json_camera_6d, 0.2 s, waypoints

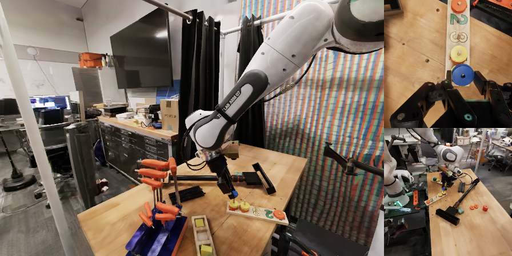R 157 253 608, 47 88 8, -27 23 -93, 36. Camera 474, -2 -97 -24
{"arm": {"position": [0.157, 0.253, 0.608], "rotation": [0.839, -0.418, -0.347, -0.271, 0.231, -0.934], "gripper": 0.036}}

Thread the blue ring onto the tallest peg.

{"arm": {"position": [0.156, 0.253, 0.610], "rotation": [0.838, -0.420, -0.349, -0.271, 0.235, -0.933], "gripper": 0.000}}
